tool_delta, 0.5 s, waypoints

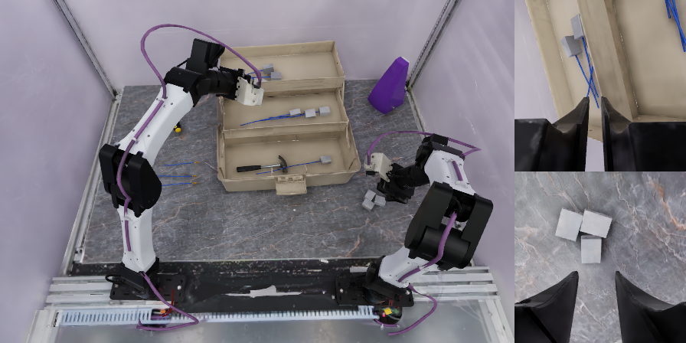R 366 871 431, -39 89 23, 32 -10 94, 39. L -58 675 685, 66 57 48, -20 75 -63, 10. Camera 943, -2 86 50, 100 2 0

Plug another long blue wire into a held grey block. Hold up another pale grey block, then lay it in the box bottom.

R500500500500500500499 L460691417464504454499
